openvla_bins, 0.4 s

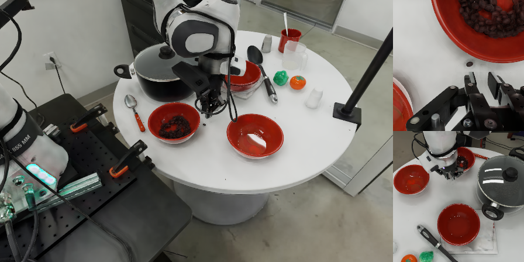R 31 -61 765, -10 71 70, -58 -61 54, 25. Camera 576, -3 -66 -75

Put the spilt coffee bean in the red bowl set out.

128 134 122 125 147 155 72
